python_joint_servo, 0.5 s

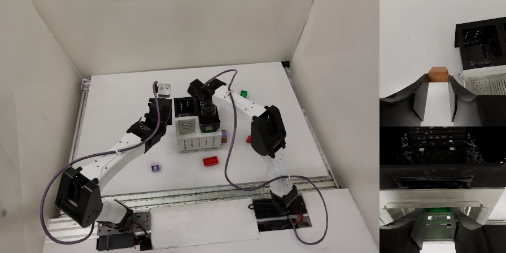R joints 35 124 112 -75 3 35, 324 -64 100, 7 -2 -100, 1 -100 2, 31. L joints -37 80 61 -12 -29 -12, 367 122 210, 89 -6 -46, -11 -99 -7, 31. Camera -184 49 966, 53 -3 -85, -10 -100 -2
right.servo_j([0.611, 2.165, 1.948, -1.309, 0.060, 0.606])
right.gripper.move(0.031)
left.servo_j([-0.653, 1.404, 1.067, -0.217, -0.513, -0.213])
left.gripper.move(0.031)

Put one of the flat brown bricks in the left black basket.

right.servo_j([0.611, 2.167, 1.952, -1.311, 0.060, 0.605])
right.gripper.move(0.044)
left.servo_j([-0.653, 1.404, 1.067, -0.215, -0.513, -0.213])
left.gripper.move(0.020)
